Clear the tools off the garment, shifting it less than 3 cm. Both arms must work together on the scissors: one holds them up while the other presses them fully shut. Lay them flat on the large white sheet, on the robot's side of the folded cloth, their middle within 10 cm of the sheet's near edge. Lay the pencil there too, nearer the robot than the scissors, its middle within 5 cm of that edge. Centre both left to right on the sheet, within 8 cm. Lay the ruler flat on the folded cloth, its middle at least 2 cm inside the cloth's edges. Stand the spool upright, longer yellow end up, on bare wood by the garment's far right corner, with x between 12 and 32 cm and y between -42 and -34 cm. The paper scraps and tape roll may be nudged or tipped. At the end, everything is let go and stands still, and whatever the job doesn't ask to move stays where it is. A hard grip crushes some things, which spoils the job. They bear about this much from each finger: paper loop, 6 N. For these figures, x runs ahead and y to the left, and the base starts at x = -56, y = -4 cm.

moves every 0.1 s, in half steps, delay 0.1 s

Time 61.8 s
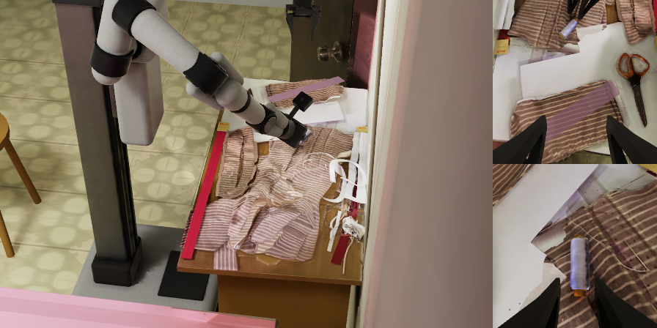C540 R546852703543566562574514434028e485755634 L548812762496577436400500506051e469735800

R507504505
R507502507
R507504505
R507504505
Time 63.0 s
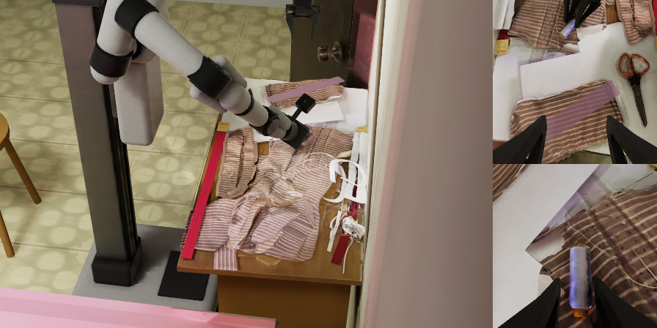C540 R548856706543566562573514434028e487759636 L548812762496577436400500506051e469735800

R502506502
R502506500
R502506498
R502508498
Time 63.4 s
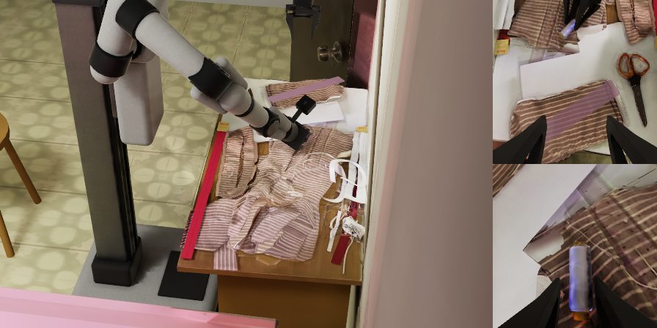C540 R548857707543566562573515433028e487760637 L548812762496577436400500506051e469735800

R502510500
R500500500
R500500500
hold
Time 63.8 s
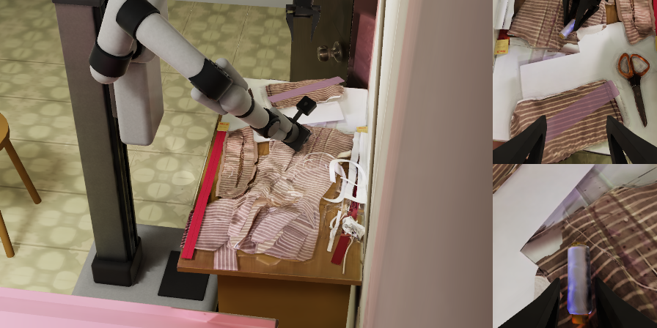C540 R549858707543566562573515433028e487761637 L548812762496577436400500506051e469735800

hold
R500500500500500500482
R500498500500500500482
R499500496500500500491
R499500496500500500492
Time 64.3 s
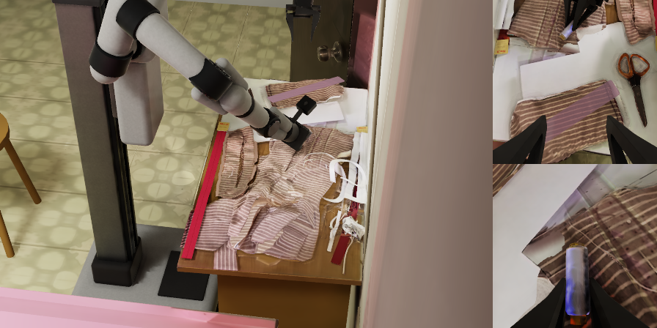C540 R549858707543565562573515434018e487760637 L548812762496577436400500506051e469735800

R500500498500500500492
R500498500500500500492
R500476500
R500454500
R505438495
R509436493
R509460493
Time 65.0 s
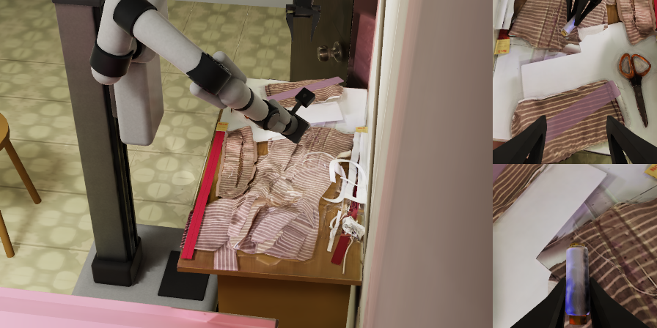C540 R547850708542566563574515435018e486756636 L548812762496577436400500506051e469735800

R507482495
R505494495
R503496495
R503496495
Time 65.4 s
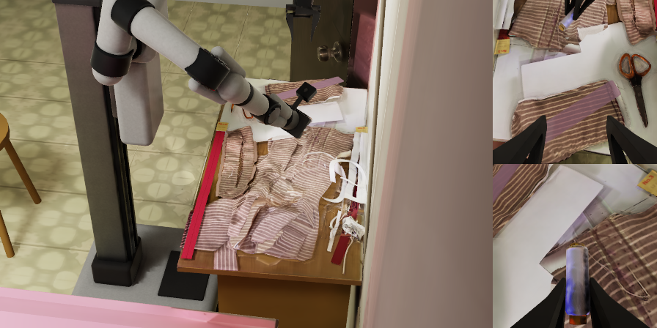C540 R548847708542565563574515435018e486752635 L548812762496577436400500506051e469735800

R502496498
R502496498
R504496499
R504496499
R502496500
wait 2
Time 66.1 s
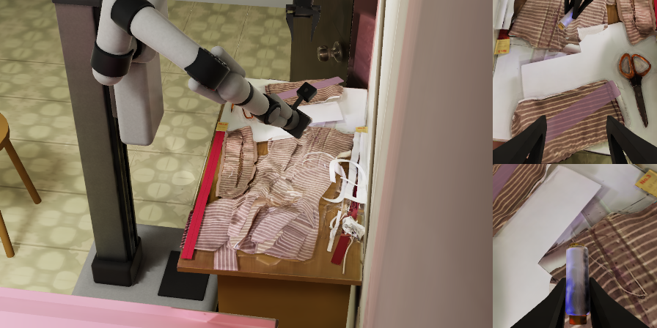C540 R548847707543566562574515434018e485751635 L548812762496577436400500506051e469735800

hold
R501482451485492506490
R504466402468484513490
R515450370461482512490
R515452370461482512490
R508458374462480514490
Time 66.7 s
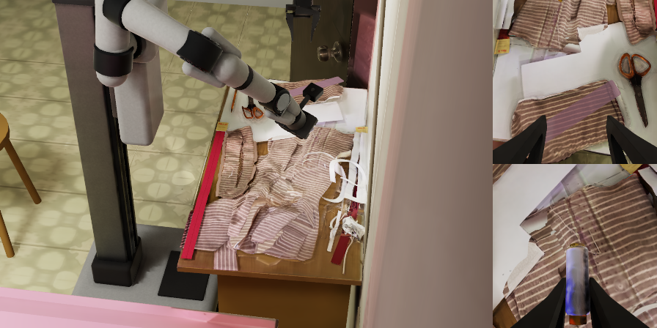C540 R549840689530581551579509440018e482739634 L548812762496577436400500506051e469735800

R506458376462478514490e476452502
R508462374460480514490e482464503
R508466376462482514490
R507474380462480514490
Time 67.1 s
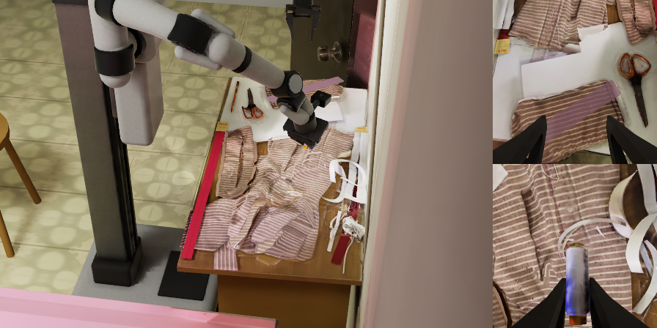C540 R550833664515594529587502450018e478729636 L548812762496577436400500506051e469735800

R504484378460480516490
R504492390460482516490
R504496392458484514490e514510510
R503504394456484515490e515520504
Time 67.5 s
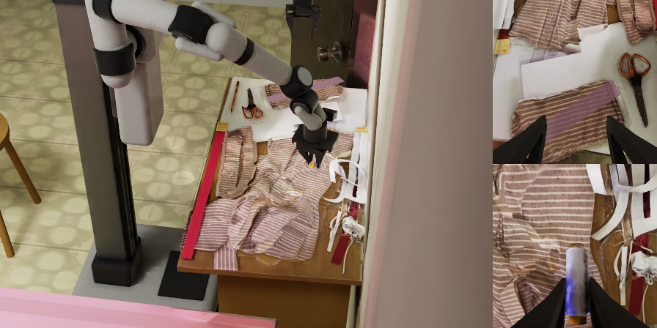C540 R552829638503600502592498462018e478727639 L548812762496577436400500506051e469735800

R501514395460486514490
R496526391460488516490
R496528391458486516490
R501528397458484516490
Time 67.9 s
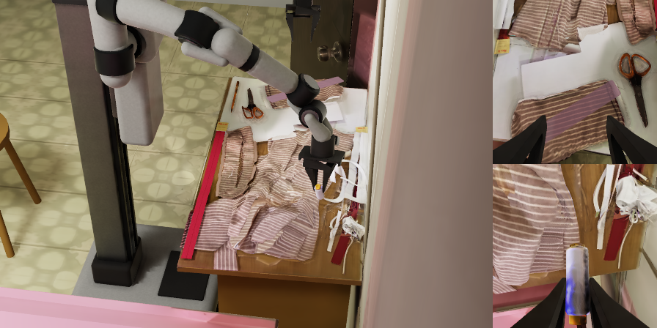C540 R553830614497596471596495471018e481732641 L548812762496577436400500506051e469735800

R502530401460484518490e521558493
R501534409460484518490e521564489
R494540416460488516490
R488548433473494512490
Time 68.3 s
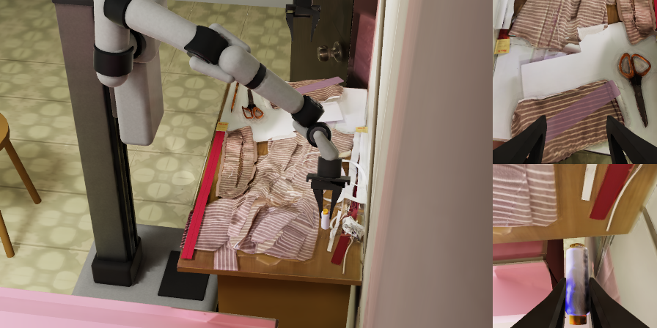C540 R555834594493582443599497484018e486743641 L548812762496577436400500506051e469735800

R495556466493498507490
R501560492
R500562502e508550497
R499544510e503532495
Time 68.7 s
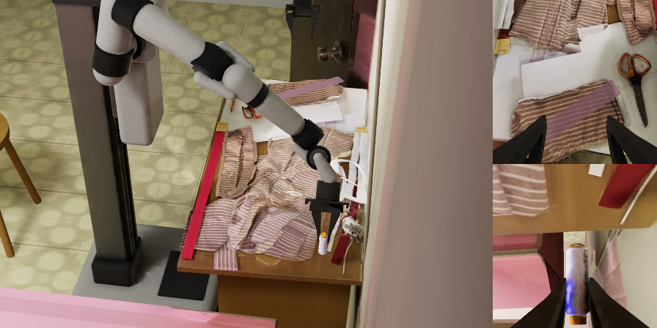C540 R554843586491577437599498485018e488753641 L548812762496577436400500506051e469735800

R490522501
R489504494
R493500495
R493500495
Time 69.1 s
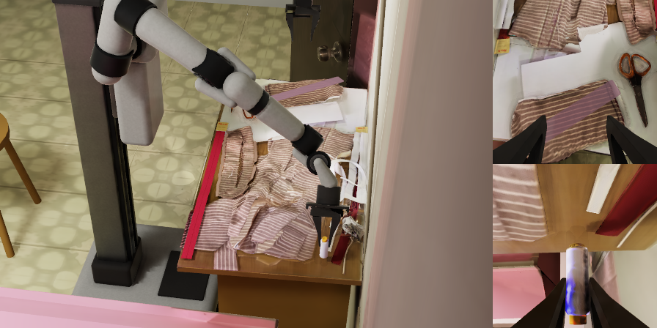C540 R555848588492578437599499487018e489757641 L548812762496577436400500506051e469735800

R493500495
R495500497
R497500496
hold
hold
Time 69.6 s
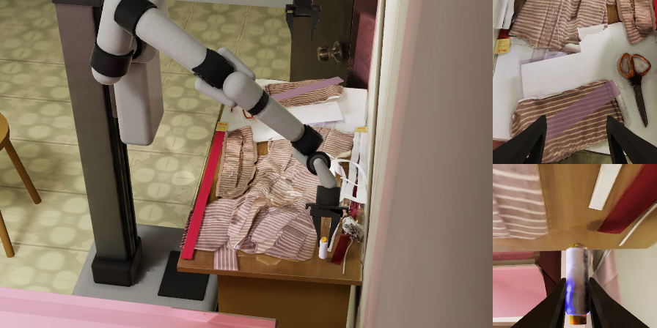C540 R554847587491577437599500486018e489757641 L548812762496577436400500506051e469735800

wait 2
R498504502
R498508502
R500510500
R502508500
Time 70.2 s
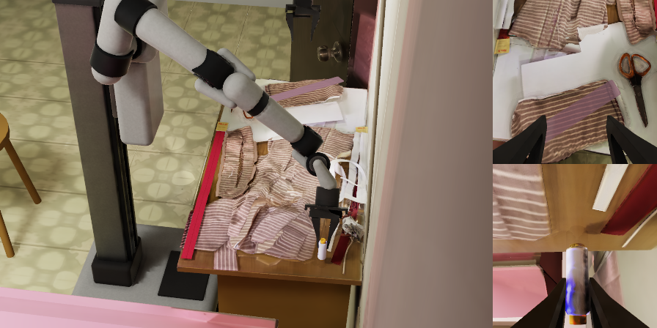C540 R553848587491577437599500485018e489757641 L548812762496577436400500506051e469735800

R505508503
R507508509
R507508509
R507508509
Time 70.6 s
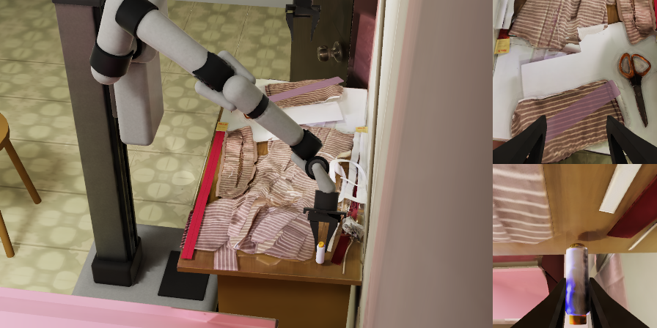C540 R553850586490577437599501484018e489759641 L548812762496577436400500506051e469735800

R507508507
R507506509
R507506509
R509508509
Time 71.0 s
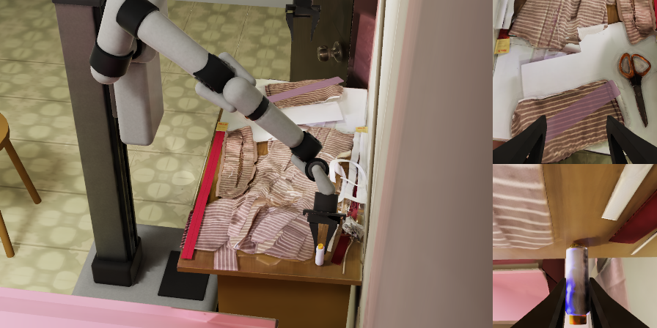C540 R552851586489576436599501484018e489760642 L548812762496577436400500506051e469735800

R509506509
R507508509
R508512511
R500500500500500500490
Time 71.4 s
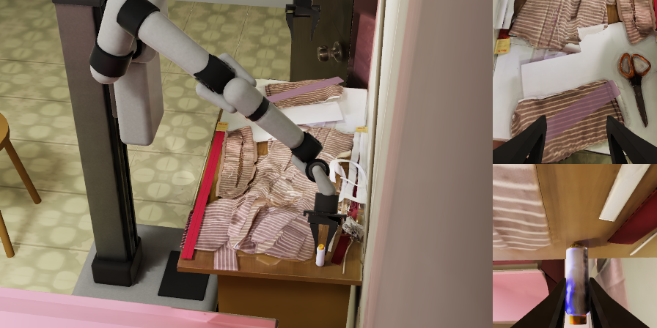C540 R553852585489576436599500484018e490761642 L548812762496577436400500506051e469735800

R500500500
hold
R503502506
R503500504500498500526
R503500504500498500526
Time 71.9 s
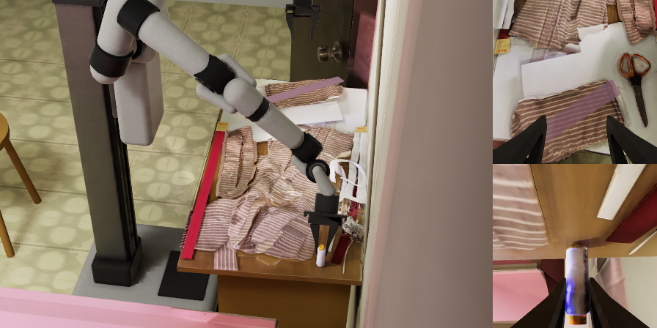C540 R553852585489576436599500484022e490761642 L548812762496577436400500506051e469735800

R502500502500500500519
hold
hold
R503500504
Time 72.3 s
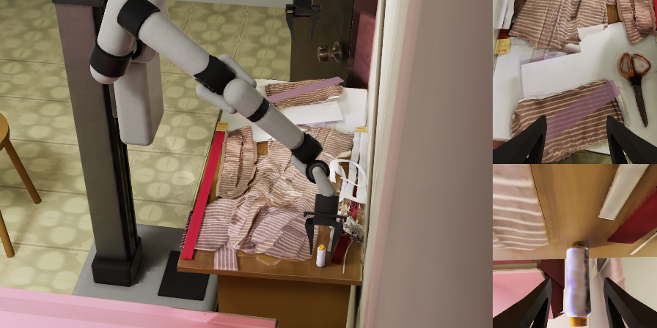C540 R553852585489576436599500484043e490762642 L548812762496577436400500506051e469735800

R503498504
hold
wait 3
R501490508
R502480514
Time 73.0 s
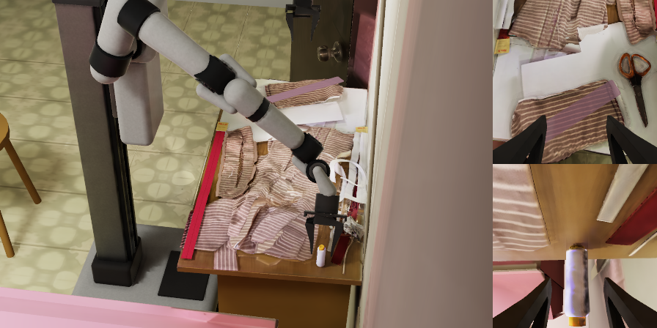C540 R553852585489576436599501484043e490761643 L548812762496577436400500506051e469735800

R505462523
R506444527
R493420523507500495500
R481402519517500493500
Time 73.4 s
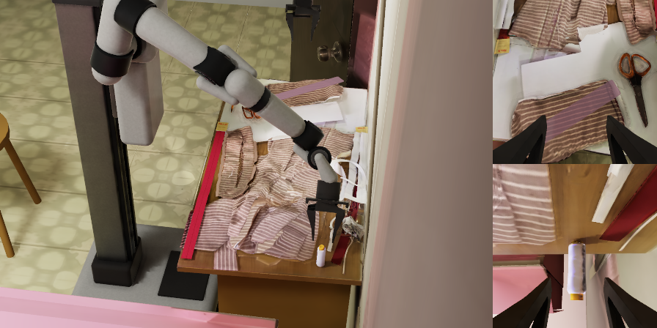C540 R554846594490578438599502486043e488753642 L548812762496577436400500506051e469735800

R470376500523502491500
R467364495529500490500e412380438
R476414489517502491500e439430456
R490466483503504495500
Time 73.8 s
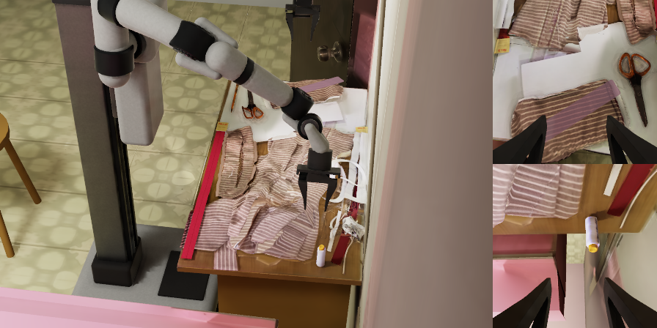C540 R549825598494588453599500487043e478733633 L548812762496577436400500505051e469735800

R491504495
R494508501
R494504499
R493504497
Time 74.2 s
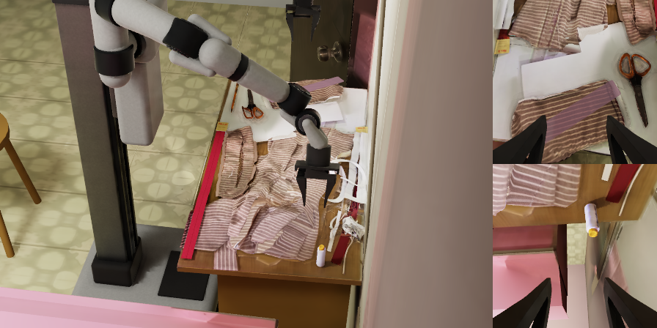C540 R548822596494588453599498485043e475731632 L548812762496577436400500506051e469735800

R498502498
hold
hold
hold
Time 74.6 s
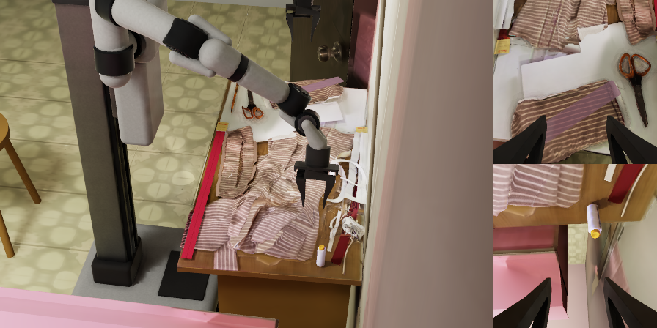C540 R547823596494588453599499485043e475731631 L548812762496577436400500506051e469735800

hold
hold
hold
hold
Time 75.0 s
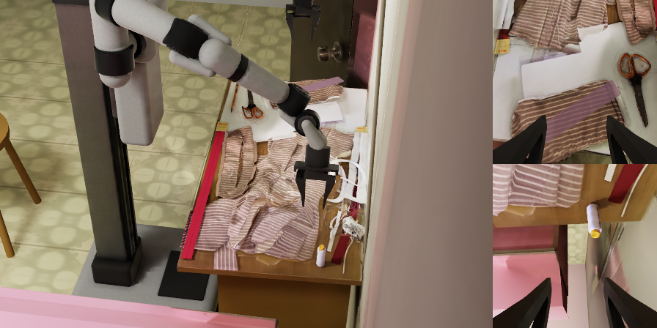C540 R547823596494588453599499485043e475731631 L548812762496577436400500506051e469735800

hold
hold
hold
hold
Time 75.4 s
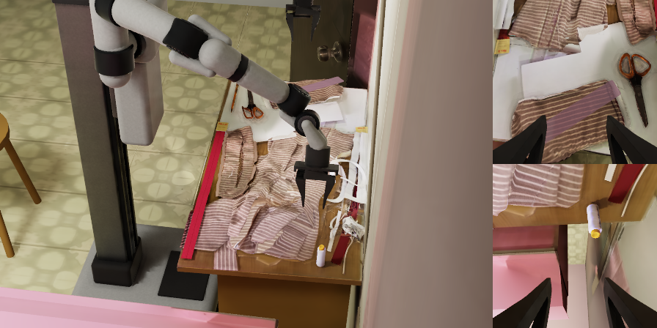C540 R547823596494588453599499485043e475731631 L548812762496577436400500506051e469735800

hold
hold
hold
